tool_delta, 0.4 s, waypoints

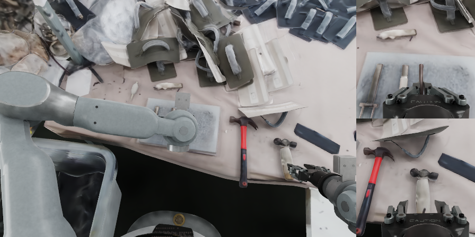R 399 772 181, 1 87 50, 100 0 -3, 56. L 15 804 372, 4 87 50, 100 1 -9, 9. Camera 870, 0 91 42, 100 0 0

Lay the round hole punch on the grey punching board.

R500500500500500500501 L492528493496500505491
